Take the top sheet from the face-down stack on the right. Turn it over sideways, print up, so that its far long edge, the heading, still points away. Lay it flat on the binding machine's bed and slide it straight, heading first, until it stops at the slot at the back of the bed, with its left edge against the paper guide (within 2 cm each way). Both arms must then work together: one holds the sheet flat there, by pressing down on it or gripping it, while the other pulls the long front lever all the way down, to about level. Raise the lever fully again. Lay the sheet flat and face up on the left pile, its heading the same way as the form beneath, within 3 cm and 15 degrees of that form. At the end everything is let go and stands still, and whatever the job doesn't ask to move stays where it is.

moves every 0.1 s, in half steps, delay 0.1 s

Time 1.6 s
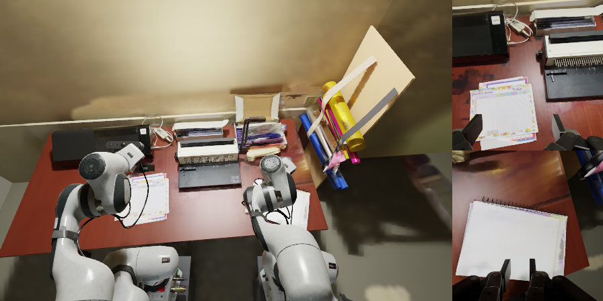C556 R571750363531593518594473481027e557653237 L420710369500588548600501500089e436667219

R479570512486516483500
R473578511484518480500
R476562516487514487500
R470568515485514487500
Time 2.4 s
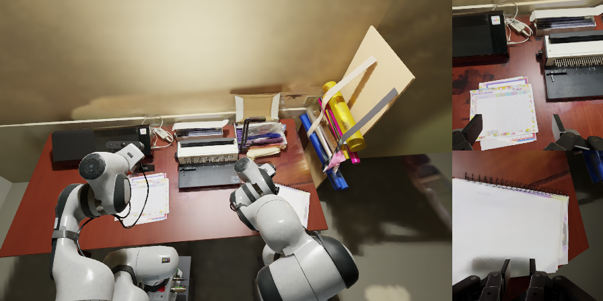C556 R565771362548588501585454474027e552643265 L420710369500588548600501500089e436667219

R465574507483516488500
R463578507481518486500
R463570507485516493500
R461568506484516496500
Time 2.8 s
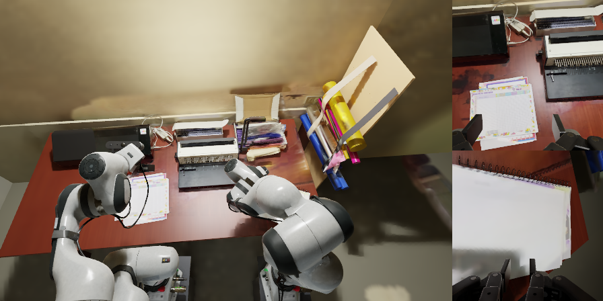C556 R562780362556583492579444473027e557641287 L420710369500588548600501500089e436667219

R465560509486514497500
R471552507488514495500
R473544505491512493500
R480538504493510493500
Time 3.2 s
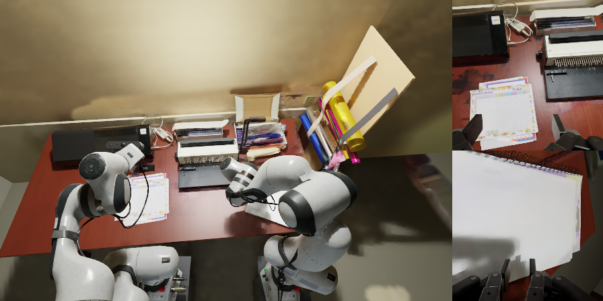C556 R559788362557581483576441473027e569645308 L420710369500588548600501500089e436667219

R482530504497506492500
R485524505499504492500
R487518505499504492500
R491516505499504492500
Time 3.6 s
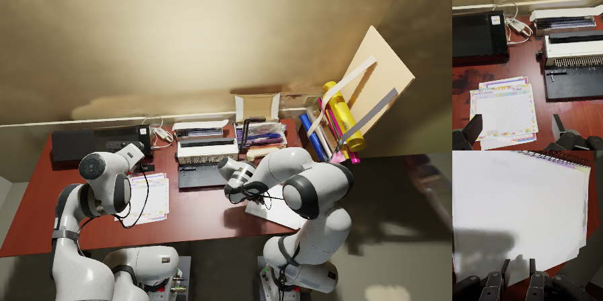C556 R556793361557579478574439473027e573650319 L420710369500588548600501500089e436667219

R491518507499504492500
R493514507501504492500
R495510506501502494500
R497506506
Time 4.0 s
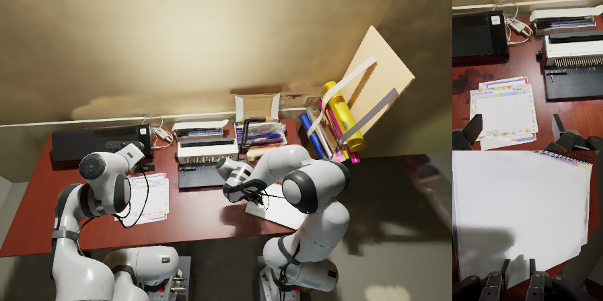C556 R555795361558577475573437473027e574652323 L420710369500588548600501500089e436667219

R499502506
R501500508505500494500
R501500508505500494500
R499500506
